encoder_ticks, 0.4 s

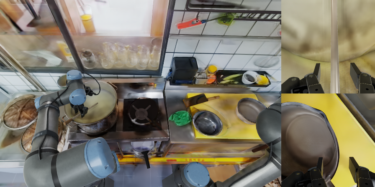R joints -147 -136 -55 -84 107 -18, 368 -977 140, 19 23 -95, -62 -72 -30, 45. L joints -67 -82 -117 -82 104 53, 358 383 208, -26 16 -95, -53 -85 0, 50. Camera -88 -2 1091, 57 -2 -82, -1 -100 1
375,505,1418,1088,3265,1842,45,1285,1120,720,1114,3234,2649,50

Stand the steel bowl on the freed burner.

375,505,1418,1088,3265,1842,45,1263,1120,814,1014,3230,2627,50
